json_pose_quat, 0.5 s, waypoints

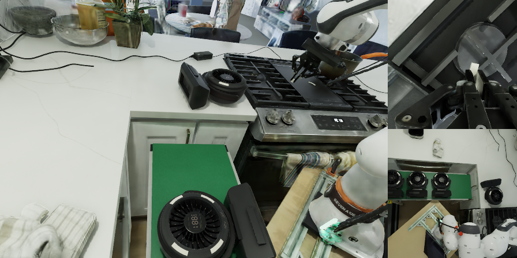R 374 -343 131, 23 2 -97, 97 11 23, 11. Camera 180 637 486, 44 -64 -63, -74 -66 15
{"arm": {"position": [0.374, -0.343, 0.131], "rotation": [0.078, 0.663, 0.740, 0.085], "gripper": 0.011}}

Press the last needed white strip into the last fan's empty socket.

{"arm": {"position": [0.457, -0.140, 0.175], "rotation": [0.150, 0.659, 0.720, 0.157], "gripper": 0.000}}
